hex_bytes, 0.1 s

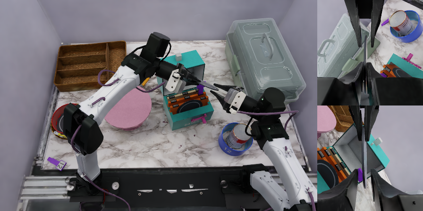R 192 674 436, -85 1 53, 39 -67 63, 20. L 124 649 451, 92 26 -30, -39 67 -63, 3. Camera 956, -1 88 48, 100 1 0

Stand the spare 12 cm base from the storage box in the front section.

8057FC7EA80D803809BC081E7F67E880180080AFFF
